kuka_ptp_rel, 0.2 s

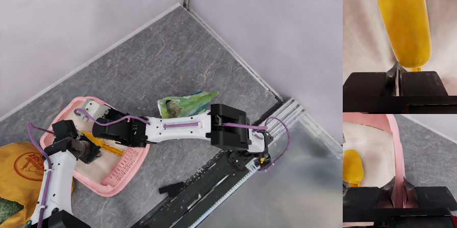R joints 48 126 97 -9 35 6, 442 59 115, 85 11 -51, 27 -93 26, 15. L joints -13 119 84 -47 -2 -25, 375 209 18, 14 0 -99, 21 -98 3, 0. Camera 147 -2 801, 21 -16 -96, -62 -78 0

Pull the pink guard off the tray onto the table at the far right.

R: PTP_REL {A1 0.02, A2 0.00, A3 -0.19, A4 0.31, A5 -0.04, A6 0.00}
R: GRIP(0.0)
